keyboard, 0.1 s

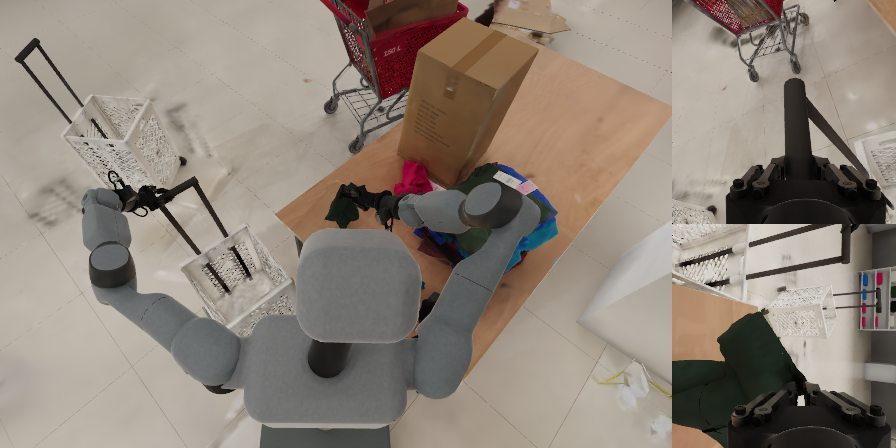R 46 1027 778, -68 48 55, -37 -88 30, 10. L -602 1103 821, 33 66 67, 56 44 -71, 30. Camera 1287, 2 85 53, 100 -2 0

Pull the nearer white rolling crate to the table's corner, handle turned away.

R> x10 L> d4 w4 x30
